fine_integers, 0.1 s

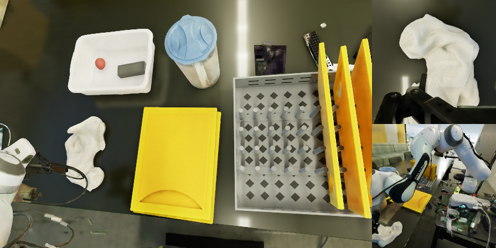R 483 474 145, 3 -3 -100, -7 100 -3, 88. Camera 453 -195 906, 25 24 -94, 6 -97 -24
48256,47437,14470,-1036,31085,-435,8760

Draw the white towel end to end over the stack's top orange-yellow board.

47727,49081,13702,-1160,31405,101,8742
